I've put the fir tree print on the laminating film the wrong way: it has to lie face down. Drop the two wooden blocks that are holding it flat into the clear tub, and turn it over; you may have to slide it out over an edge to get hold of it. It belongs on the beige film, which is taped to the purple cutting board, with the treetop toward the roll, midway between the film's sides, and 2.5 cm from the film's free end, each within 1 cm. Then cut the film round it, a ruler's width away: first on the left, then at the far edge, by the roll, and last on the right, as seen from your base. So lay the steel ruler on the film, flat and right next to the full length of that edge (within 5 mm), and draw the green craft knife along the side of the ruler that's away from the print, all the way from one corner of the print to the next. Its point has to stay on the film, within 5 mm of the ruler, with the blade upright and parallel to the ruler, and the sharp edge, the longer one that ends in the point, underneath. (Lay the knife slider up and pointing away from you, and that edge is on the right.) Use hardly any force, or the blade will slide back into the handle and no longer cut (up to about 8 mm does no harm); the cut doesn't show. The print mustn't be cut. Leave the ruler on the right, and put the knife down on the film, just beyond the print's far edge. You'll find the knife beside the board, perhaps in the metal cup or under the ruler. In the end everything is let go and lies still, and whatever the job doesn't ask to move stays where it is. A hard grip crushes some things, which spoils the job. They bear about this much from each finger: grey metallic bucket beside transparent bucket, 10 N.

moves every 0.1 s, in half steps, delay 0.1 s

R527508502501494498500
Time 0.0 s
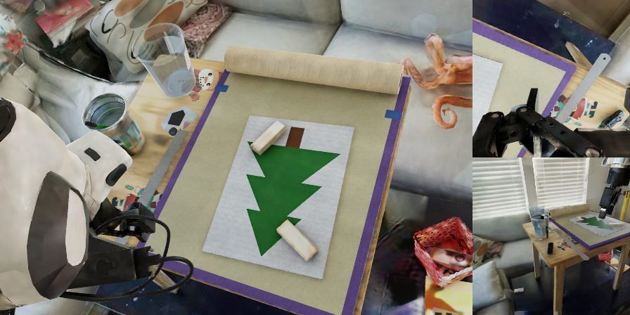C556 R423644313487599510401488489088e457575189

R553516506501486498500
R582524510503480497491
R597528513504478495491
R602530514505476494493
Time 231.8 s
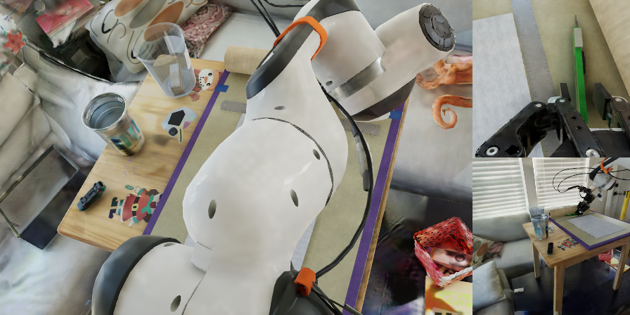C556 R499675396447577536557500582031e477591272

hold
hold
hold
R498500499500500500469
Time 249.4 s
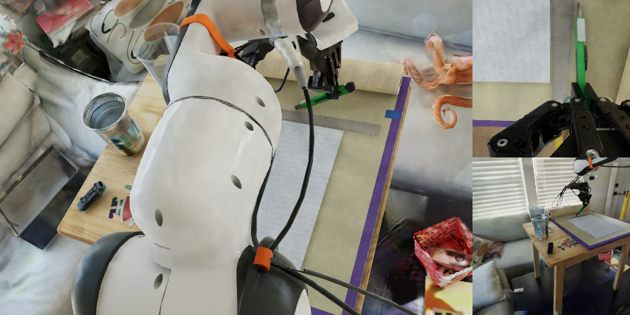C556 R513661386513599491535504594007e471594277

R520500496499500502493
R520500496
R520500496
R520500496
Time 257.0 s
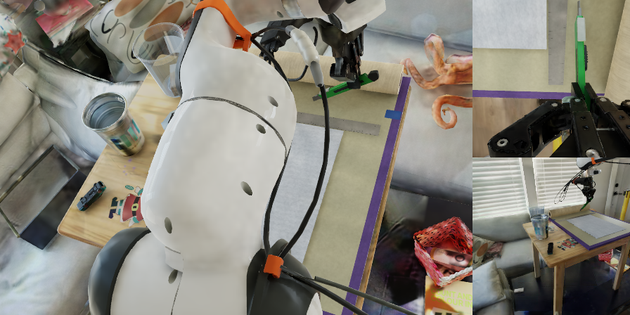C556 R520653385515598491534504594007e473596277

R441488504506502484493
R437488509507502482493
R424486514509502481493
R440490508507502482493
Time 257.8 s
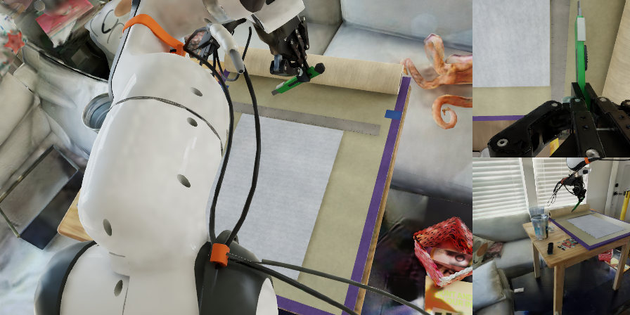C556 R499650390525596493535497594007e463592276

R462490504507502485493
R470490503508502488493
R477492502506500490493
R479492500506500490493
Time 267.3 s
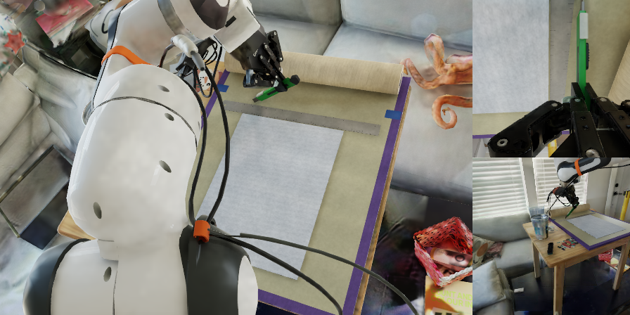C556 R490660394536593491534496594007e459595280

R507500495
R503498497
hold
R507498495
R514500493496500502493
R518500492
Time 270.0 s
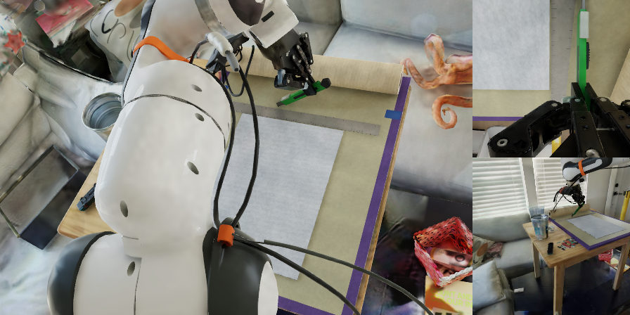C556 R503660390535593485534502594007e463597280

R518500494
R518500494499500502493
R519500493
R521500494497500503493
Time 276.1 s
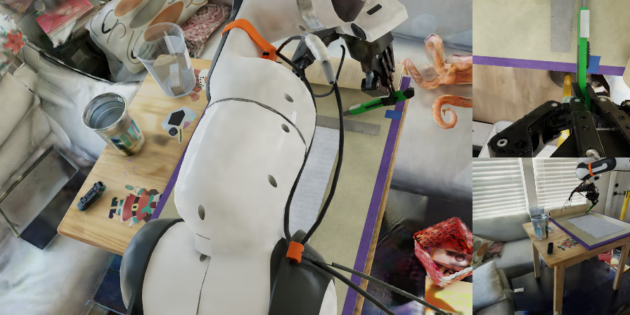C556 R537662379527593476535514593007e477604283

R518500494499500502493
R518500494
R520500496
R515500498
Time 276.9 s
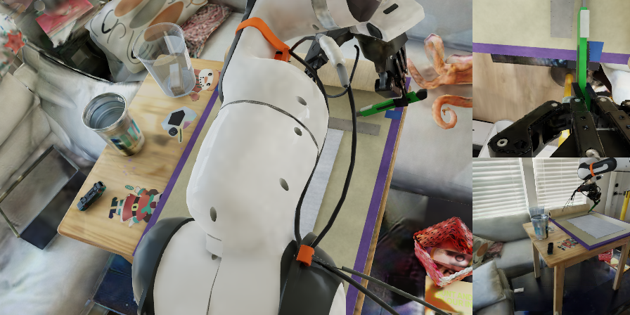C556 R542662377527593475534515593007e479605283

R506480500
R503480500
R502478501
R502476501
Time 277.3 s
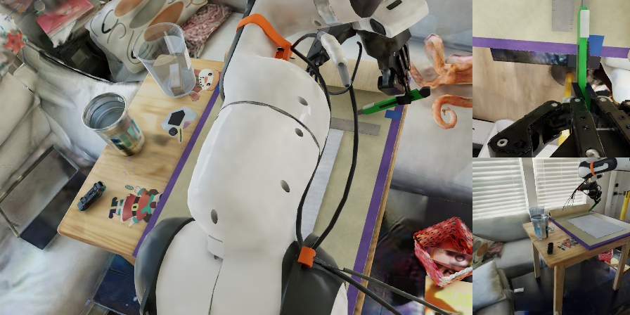C556 R542660377527593475534515593007e479606284

R502478501
R503482503
R503490503
R503494503
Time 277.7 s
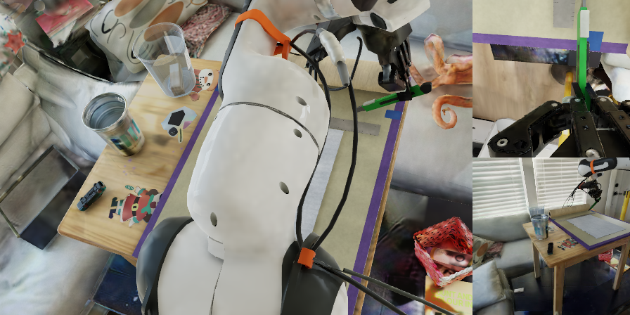C556 R542657377527593475534515593007e480606284

R502496501
R502496501
R500494500
R500494500
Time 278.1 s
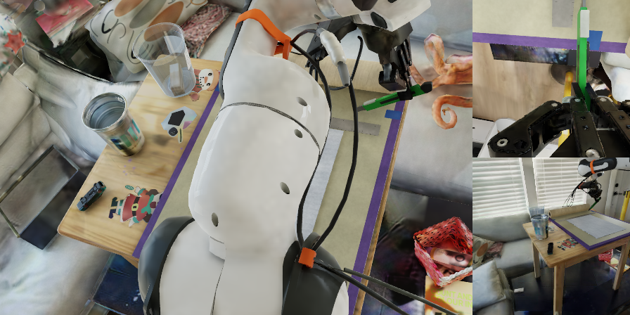C556 R543657377527593475534515593007e480607284

hold
hold
hold
hold
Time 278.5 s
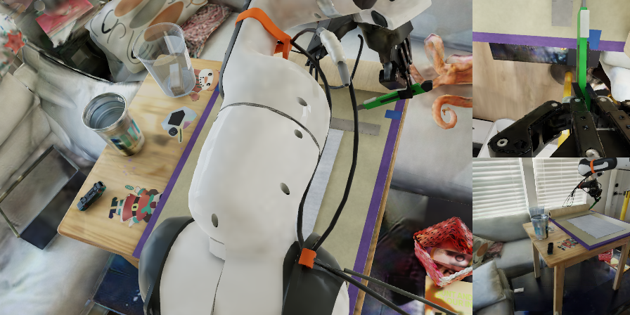C556 R543657377527593476534514593007e479607284

hold
R483494504504500498493
R468488512507500495493
R442480521512500492493
R425474528518500489493
R435478520515500489493
R440480511515502489493
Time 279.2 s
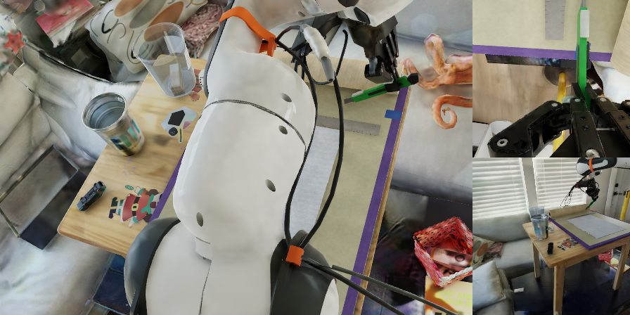C556 R535654382529594481534508594007e476603283

R451482505513502488493
R458486503513502488493
R463488503510502488493
R473492498508502488493
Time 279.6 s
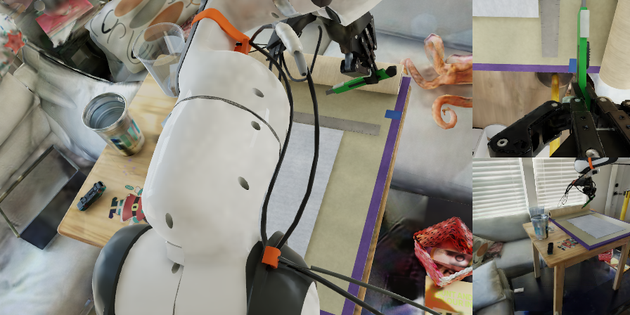C556 R528651384531594486534502594007e472598280

R477494499508500488493
R482496500506500490493
R482494500508500491493
R480494501508500491493
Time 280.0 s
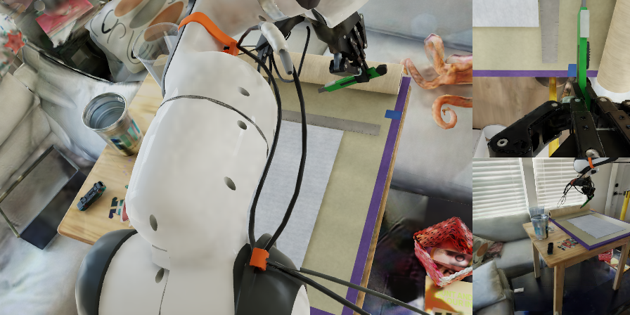C556 R525650385533594488534500594007e470595278

R480492501509500489493
R480492501508500488493
R484494500506500490493
R489496498505500491493
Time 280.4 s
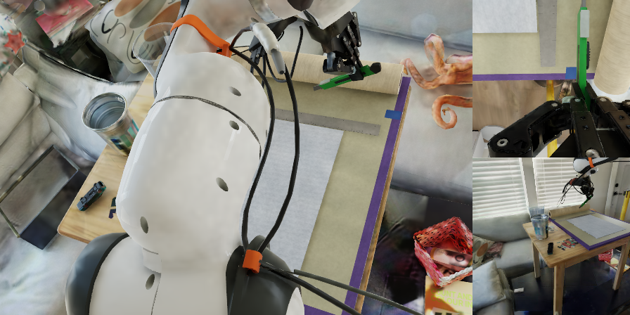C556 R523649386534594490534498594007e469594277

R494498498505502491493
R497498497504502493493
R498498499504500493493
R495502496502500494493
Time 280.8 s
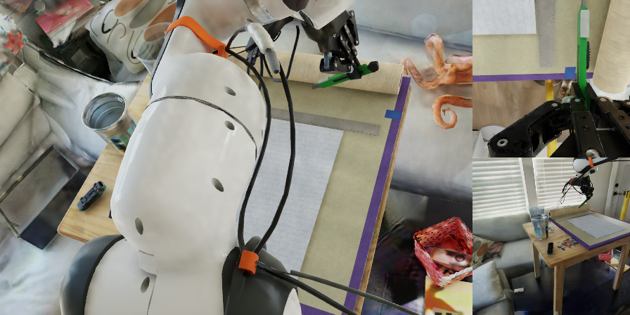C556 R522649386535593491535496594007e469593276

R495506493
R497510492
R500510494
R503506497
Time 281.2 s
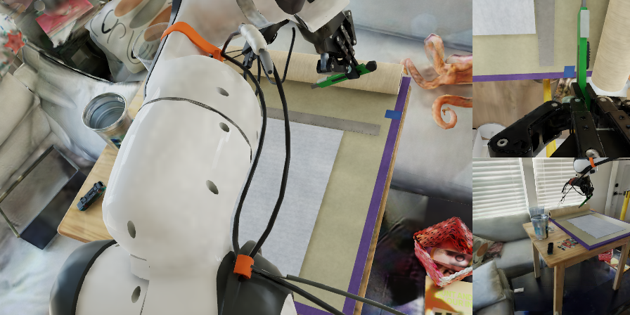C556 R522649386537592492535494594007e468591274

hold
hold
hold
hold
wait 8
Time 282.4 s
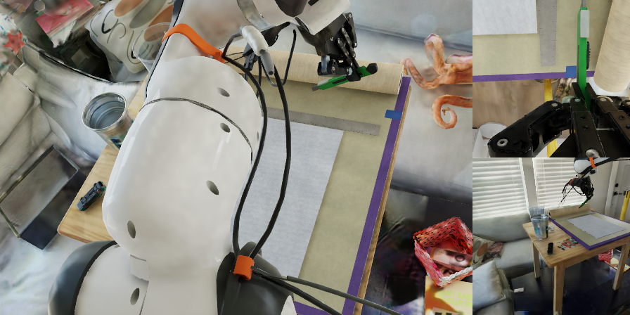C556 R522649385537592492535494594007e468591274

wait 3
R474508512501500498493e492502503
R409522532505500497493e470498503
R324540553511500491493e444496504
R252556563516500488493e421492500
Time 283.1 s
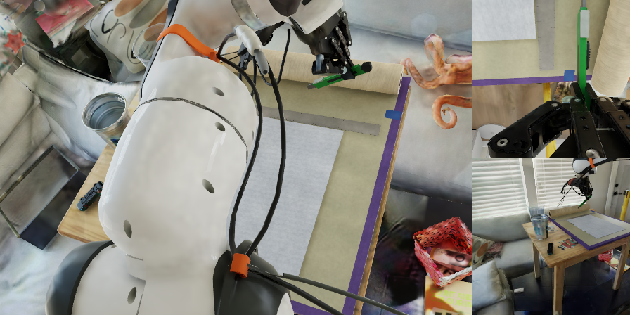C556 R514650389538592494535492593007e465591274

R300548544513500488493e436492497
R313546526515500489493e440488490
R373534509512502492493e461488487
R429522499510502495493e478488486
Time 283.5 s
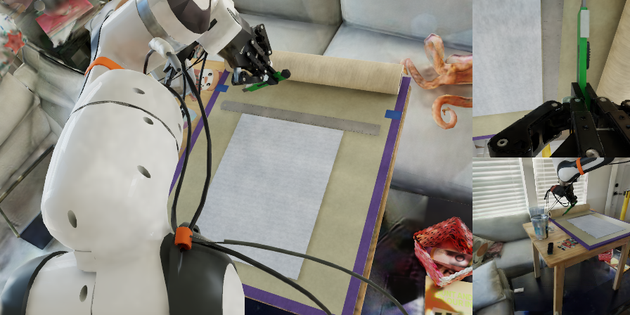C556 R483656396543591500533484593007e456591275

R470510492505502497493
R496504489
R505500488
R505500488
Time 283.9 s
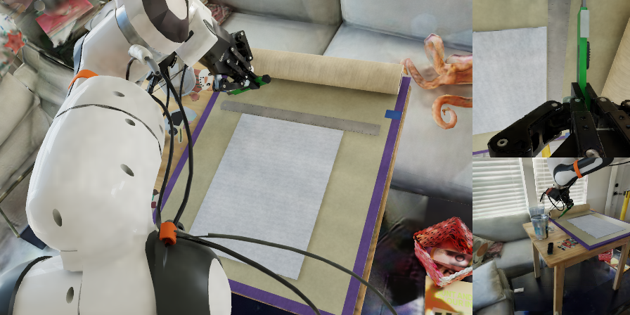C556 R476659397544590502533482593007e454591275

R502500489
R501500487
R499500489
R498498493
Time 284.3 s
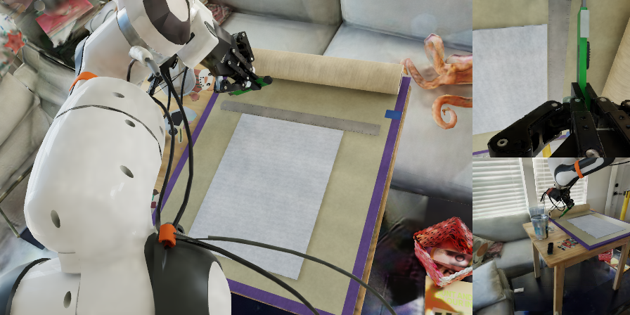C556 R477659396544590503533481592007e454590274

hold
hold
hold
R499502504
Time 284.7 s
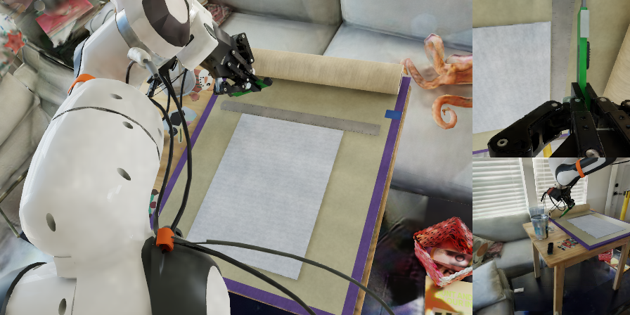C556 R477658395544590503533481592007e454589273

R499502504
R499502504
R499502504
R499502504
R499502504
R500502503
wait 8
R506502502497500500493
R510506504
R514508502493500502493
R516510500493498502493
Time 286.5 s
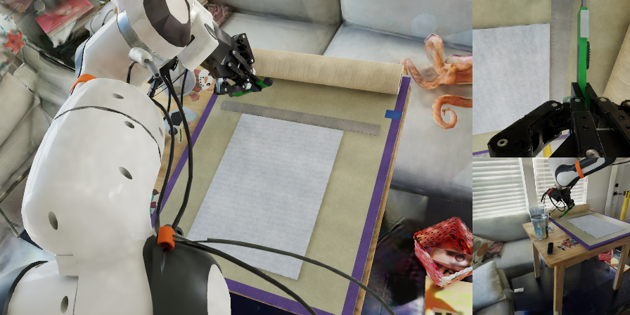C556 R477659396544590502534481592007e454590274

R511506499493498502493
R505502497493498502493
R500498494493498502493
R498496493493498502493
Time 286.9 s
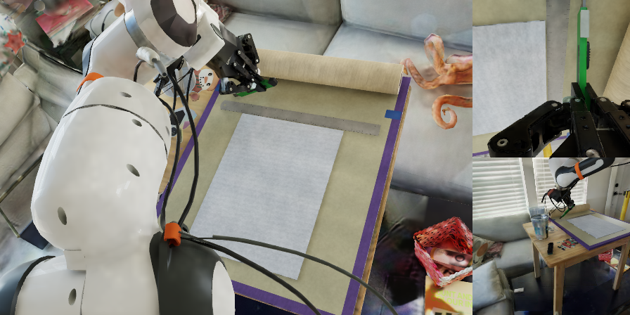C556 R479660397544590502534481592007e454591275

R504500490493498502493
R509502487490498502493
R513504488490498505493
R512504489492498503493
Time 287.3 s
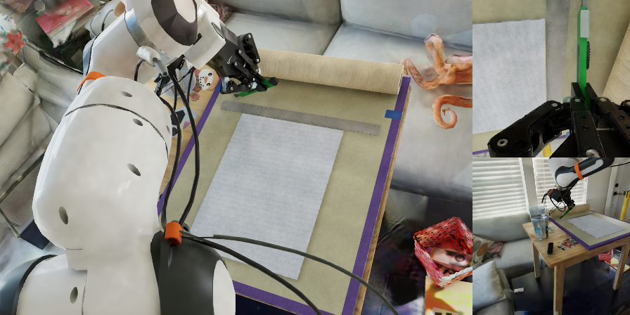C556 R480660396544590501533482593007e455591275

R506504490493498505493
R499502492493500505493
R495502490495500503493
R498502490493500505493
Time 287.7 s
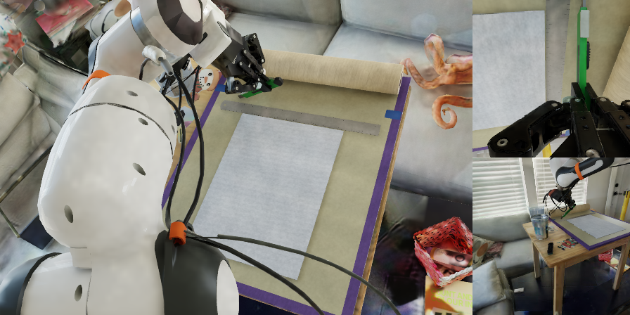C556 R482661396544590500533483593007e455591276

R504506490492500506493
R509508489492500506493
R508508491495500506493
R504506493495500506493
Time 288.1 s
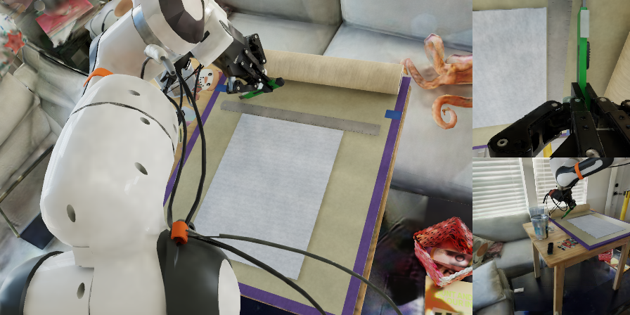C556 R482661396544590499533485593007e455592276

R501506493496500505493
R498506493
R502508491495500503493
R508510491493500505493
R512512489492500506493
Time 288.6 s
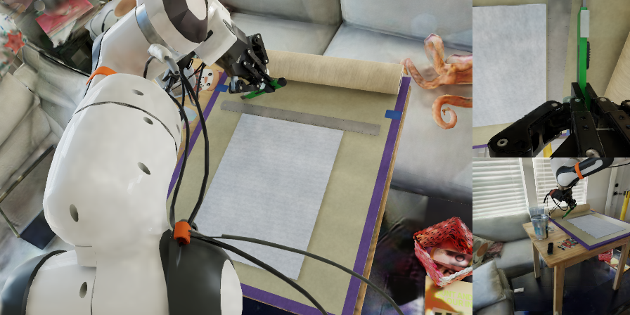C556 R483661396543590498533486593007e456592276

R511512491493500505493
R508512491495500503493
R504512493
R502510491
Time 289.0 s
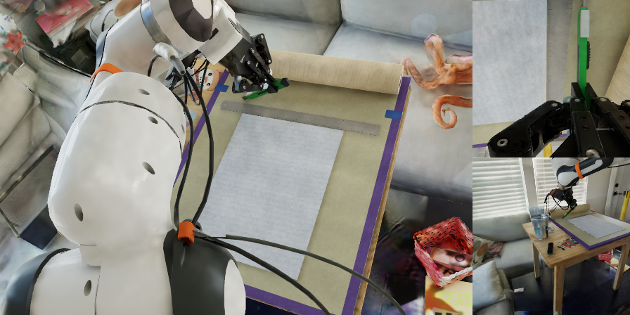C556 R484661395542591497533487594007e457592277

R508510491493500502493
R513512488493500502493
R519512487493502502493
R522510487493502502493
R522510487493502502492
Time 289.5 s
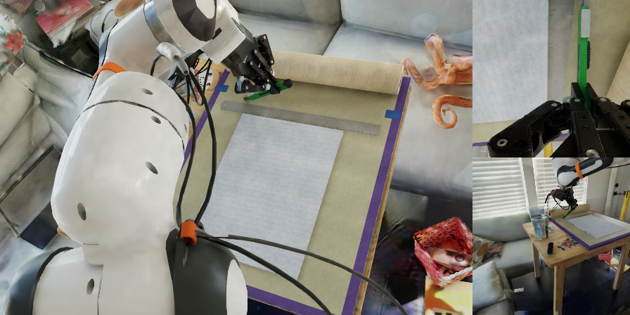C556 R486662394541591496533489594008e457592277

R523508488494500500492
R522508490
R523508488494500500492
R523508488
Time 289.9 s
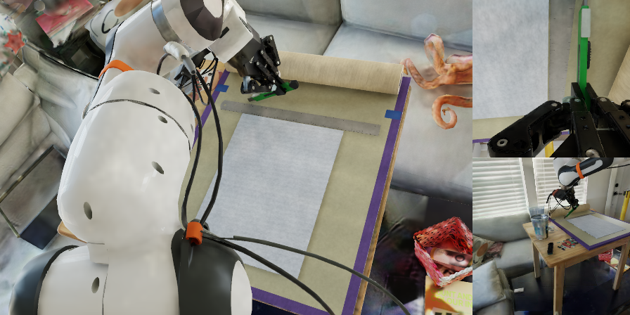C556 R489662394541591495533491594008e458593277

R525508487494502500492
R525508487493502502492
R523506488493500502492
R522504490
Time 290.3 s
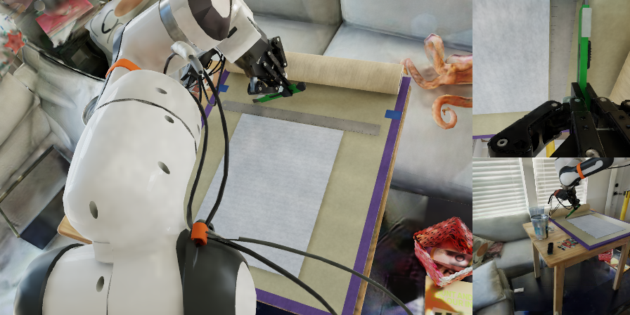C556 R492663392541591492533493594007e459593277

R518502492
R512502492
R508502494
R504502495
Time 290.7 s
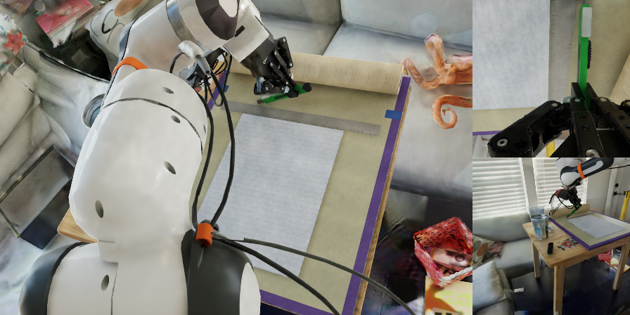C556 R494663392541591492533494594007e460593277

R501502496
R508502494
R512502492496502502493
R519502490
R522502490
R521502491
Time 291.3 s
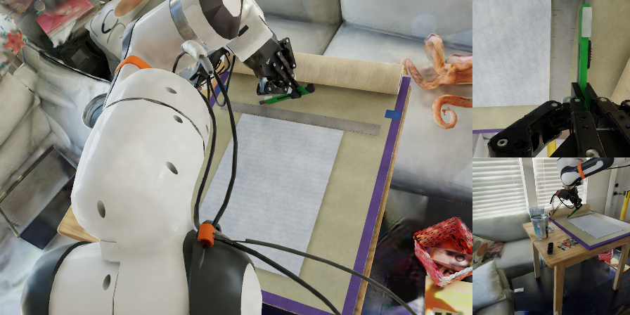C556 R496663391540591491533495594007e460593278

R521502491496500502493
R521502491
R521502491
R521502491
